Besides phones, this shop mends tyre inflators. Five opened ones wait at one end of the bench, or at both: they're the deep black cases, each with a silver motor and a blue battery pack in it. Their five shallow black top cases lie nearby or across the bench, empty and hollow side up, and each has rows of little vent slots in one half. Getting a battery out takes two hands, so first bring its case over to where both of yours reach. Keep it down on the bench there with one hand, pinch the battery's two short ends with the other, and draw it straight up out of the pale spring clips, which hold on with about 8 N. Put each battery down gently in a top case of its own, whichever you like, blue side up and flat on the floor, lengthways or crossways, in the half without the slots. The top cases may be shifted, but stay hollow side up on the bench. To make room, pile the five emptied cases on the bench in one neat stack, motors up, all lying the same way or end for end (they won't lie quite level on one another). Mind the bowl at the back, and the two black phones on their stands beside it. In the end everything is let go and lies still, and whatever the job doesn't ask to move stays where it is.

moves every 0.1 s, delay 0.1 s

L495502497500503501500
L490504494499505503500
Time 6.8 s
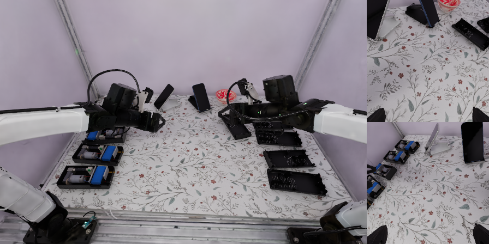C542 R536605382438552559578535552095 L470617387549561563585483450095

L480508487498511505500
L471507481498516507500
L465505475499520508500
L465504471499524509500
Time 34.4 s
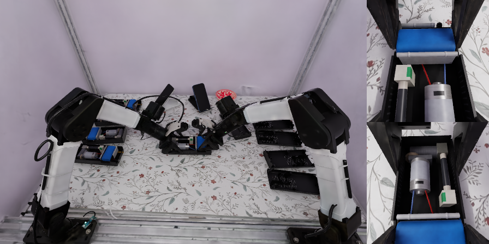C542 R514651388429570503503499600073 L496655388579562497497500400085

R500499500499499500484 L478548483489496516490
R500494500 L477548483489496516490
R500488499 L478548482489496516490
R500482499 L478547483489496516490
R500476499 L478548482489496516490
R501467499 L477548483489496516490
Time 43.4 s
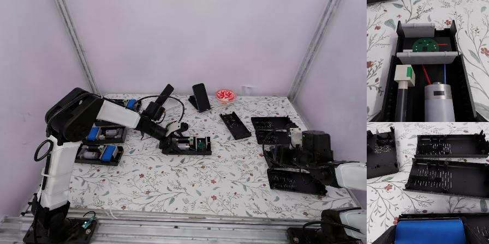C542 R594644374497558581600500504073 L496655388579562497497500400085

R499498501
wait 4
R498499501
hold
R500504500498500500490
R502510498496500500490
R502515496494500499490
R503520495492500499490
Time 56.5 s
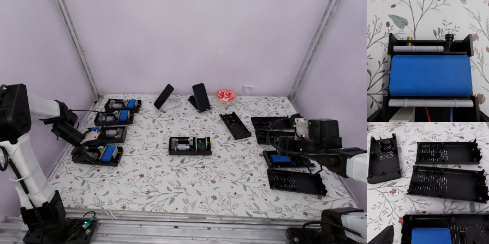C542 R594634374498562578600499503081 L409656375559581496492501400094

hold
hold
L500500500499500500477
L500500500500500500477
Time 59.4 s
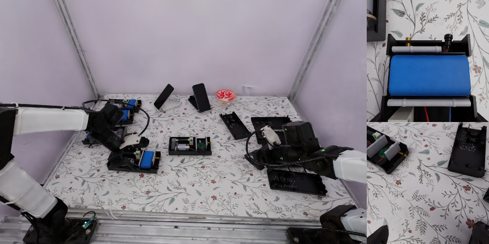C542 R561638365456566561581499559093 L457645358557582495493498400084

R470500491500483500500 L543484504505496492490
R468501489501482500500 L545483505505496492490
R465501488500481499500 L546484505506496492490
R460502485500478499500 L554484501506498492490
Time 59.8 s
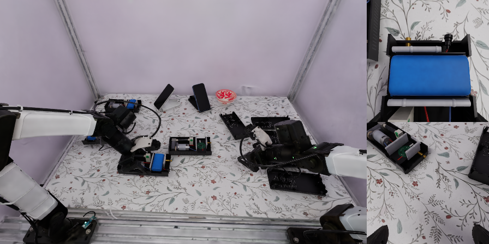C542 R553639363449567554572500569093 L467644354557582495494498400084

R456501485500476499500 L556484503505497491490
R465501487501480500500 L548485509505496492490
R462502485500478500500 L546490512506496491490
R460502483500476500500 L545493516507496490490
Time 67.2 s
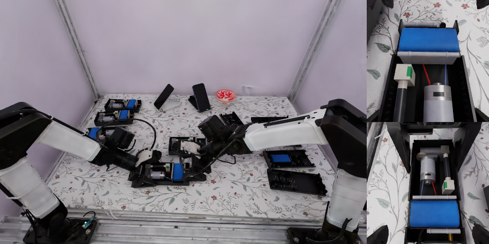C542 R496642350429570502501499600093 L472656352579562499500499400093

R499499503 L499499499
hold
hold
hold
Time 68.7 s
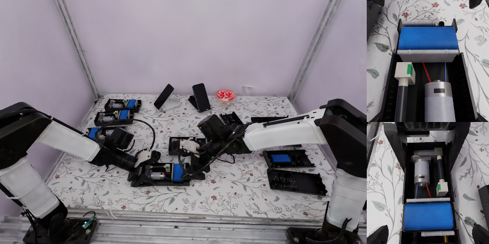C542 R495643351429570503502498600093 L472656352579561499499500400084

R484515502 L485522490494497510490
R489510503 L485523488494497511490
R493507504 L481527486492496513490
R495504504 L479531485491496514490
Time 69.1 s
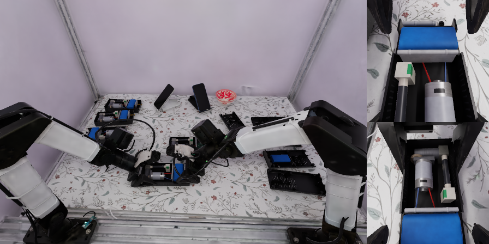C542 R492648351429571502501499600093 L472656352579561499499500400084

R495504504 L476533485491495516490
R496505503 L475535484490495517490
R497505502 L475536484490495517490
R498503502 L474538482489495518490
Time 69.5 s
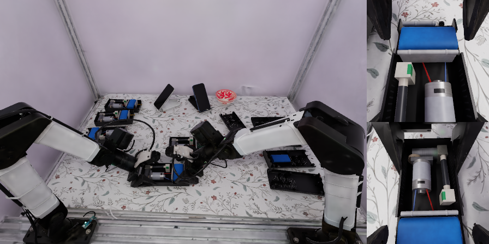C542 R491649351429570502502499600093 L472656352579561499499500400084

R498503503 L472540481489495519490
R499505502 L471542480488495520490
R499505502 L470543480488495520490
R500504501 L470543480488495520490
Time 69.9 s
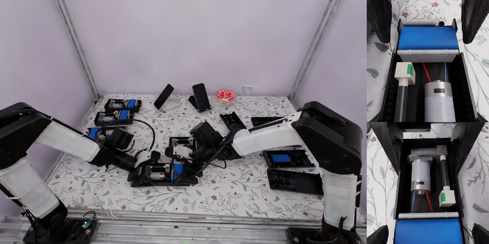C542 R490650351428570502502498600093 L472656352579561499499500400084

R500503501 L470543480488495520490
R500502501 L470543480488495520490
R501503501 L470543480488495520490
R501503501 L470543480488495520490
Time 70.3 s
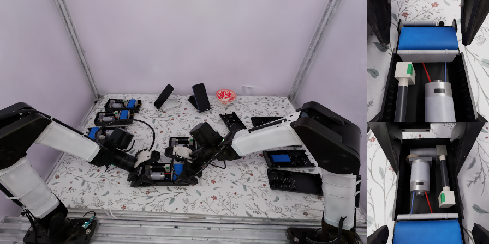C542 R490650352428570503502498600093 L472656352579561499499500400084

R501503500 L470543480488495520490
R501502500 L470543480488495520490
L470543480488495520490
L470543480488495520490
R501501499499500500463 L470543480488495520490
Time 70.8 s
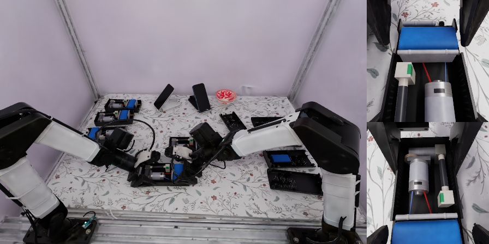C542 R490650352428570503503498600093 L472656352579561499499500400084

R501501499499500500463 L470543480488495520490
R501501499499500500475 L470543480488495520490
R501501501500500499484 L470543480488495520490
R501501500500500499484 L470543480488495520490
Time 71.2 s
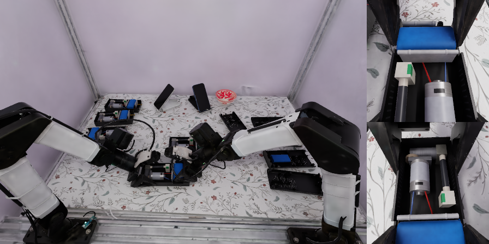C542 R490650351428570503502498600073 L472656352579561499499500400084

R501501500500500499484 L470543479488495520490
R501495500 L470543479488495520490
R501489500 L470543479488495520490
R501482499 L470543480488495520490
R501476498 L470543480488495520490
R503465498 L470543480488495520490
R504454498 L470543480488495520490
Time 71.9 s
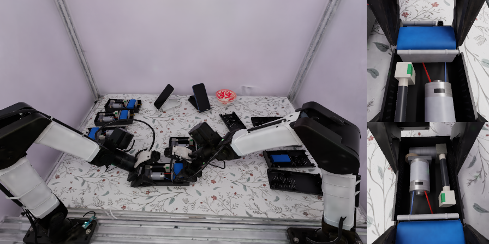C542 R490650351430571503503499600073 L472656352579561499499500400084

R505448499 L470543480488495520490
R505444500501500503490 L470543480488495520490
R505455499501500503490 L470543480488495520490
R504468499 L470543480488495520490
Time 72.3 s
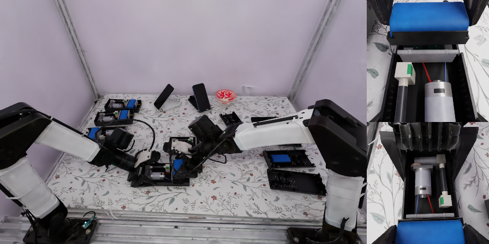C542 R490642350430572502502499600073 L472656351579561499499500400084

R503478500 L470543480488495520490
R501480502 L470543480488495520490
R499479503501499504490 L470543480488495520490
R498478503502500504490 L470543480488495520490
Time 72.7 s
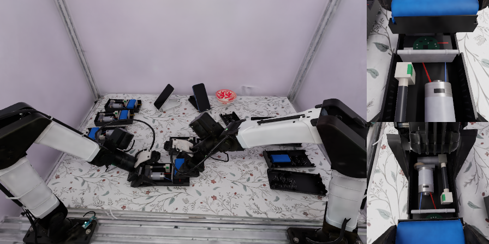C542 R492641350432573501502500600073 L472656351579561499499500400084

R498478504502499505490 L470543480488495520490
R497480503502499505490 L470543480488494520490
R498486502501499503490 L470543480488495520490
R498496499 L470543480488495520490
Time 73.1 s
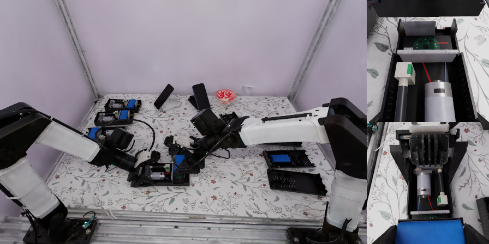C542 R491634351429570503503498600073 L472656351579561499499500400084

R499503497 L470543480488495520490
R501506497 L470543480488495520490
R501506498 L470543480488495520490
R500505498 L470543480488494520490
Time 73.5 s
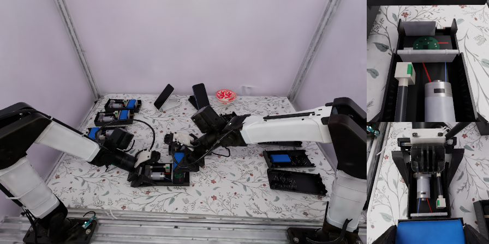C542 R491634351428570503503499600073 L472656351579561499499500400084

R500505499 L470543480488495520490
R500505499 L470543480488495520490
R501505500 L470543480488495520490
R500505499 L470543480488495520490
R500505500 L470543480488495520490
R500504499 L470543480488495520490
R501504500 L470543480488495520490
R501504500 L470543480488495520490
R501504500 L470543480488495520490
R501504500 L470543480488495520490
R501503500 L470543480488495520490
L470543480488495520490
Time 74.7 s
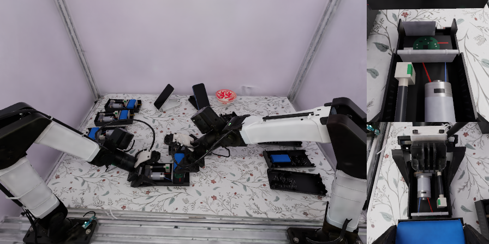C542 R491635351429570502502499600073 L472656351579561499499500400084

L470543480488495520490
L470543480488495520490
R506494500 L470543480488495520490
R511488500 L470543480488495520490
R524484505500504500490 L476530484491496516490
R535479511501507501490 L483518488494497511490
R537476513501508502490 L486513490495497509490
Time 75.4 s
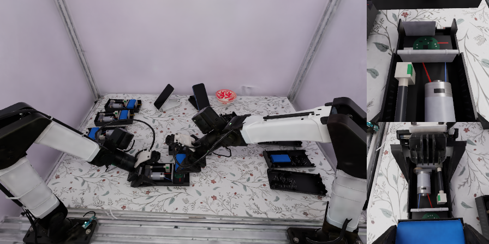C542 R494635351430572502503500600073 L471656351579562499499500400084

R538478518502511503490 L491503494497498506490
R537485520502512503490 L497495498499499502490
R540494522501514502490 L503486502502500498490
R528494518501511503490 L505487504502500497490
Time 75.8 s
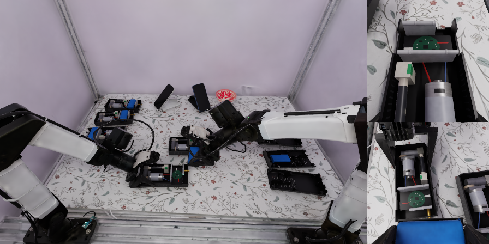C542 R508633357431572510515500599073 L470655350577563498499498400084

R526490522503513504490 L511478509505502493490
R527488524504514504490 L516470512507503490490
R535488528504517504490 L521461515509504487490
R528487524504514504490 L520462514508504487490
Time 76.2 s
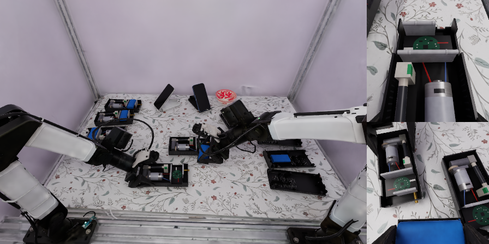C542 R515634362432572516524501597073 L470654350578562499499499400084

R529488526504515504490 L519452513508504488490
R529489525504515503490 L515446510506503490490
R536491528504517503490 L512439508505503491490
R529490524504514503490 L510449506504503493490
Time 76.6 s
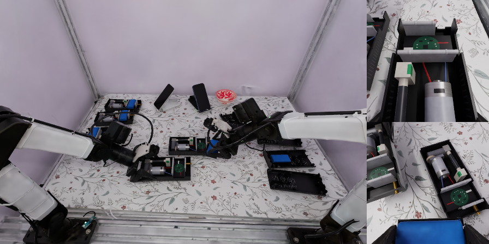C542 R524634368434571525536500593073 L473645352581558501498504400084

R530490525504515503490 L513454510503503494490
R530490525504515503490 L515459514501503495490
R536491528504517503490 L518454520502502495490
R530491523504514502490 L517460518503502495490
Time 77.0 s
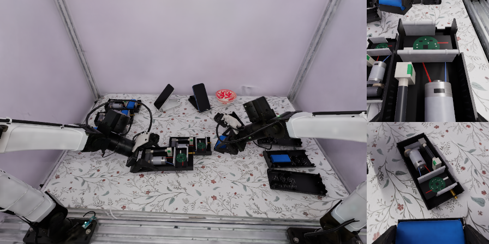C542 R534634375437570533547500588073 L475633355583555502497507400084

R530490524505515502490 L519473523502501496490
R531490524505515502490 L521488528501501497490
R537491527504517502490 L525493536
R531491524504515502490 L522490530502501497490
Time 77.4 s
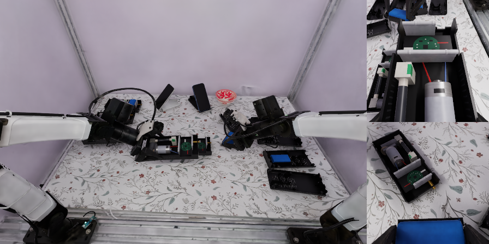C542 R544635382442570542559500581073 L480628362584555502497508400084

R531490525505515502490 L523486533504500496490
R532492524505515502490 L523485536505500495490
R538493527504517502490 L528487544506499496490
R532493523504514501490 L522489536505499496490
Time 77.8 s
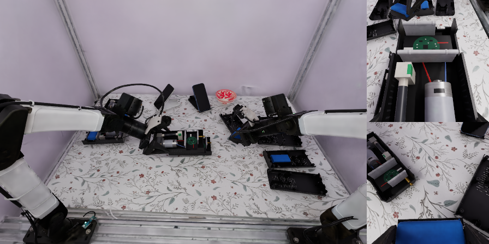C542 R552635387446569549567500574073 L485628369584554502497509400084

R532494524504515501490 L520490535505499496490
R532495525504515501490 L520489536506499496490
R539497529503517501490 L524489543506498496490
R533498525503515501490 L519490536506498497490
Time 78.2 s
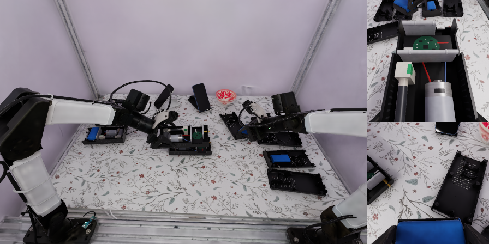C542 R563634394453567557577499564073 L491629378584554503497509400084

R533498526503515501490 L513493528505498498490
R532494528504515501490 L509495523504498499490
R538492533505517501490 L510496525504497500490
R532491529505515500490 L508497523503497500490
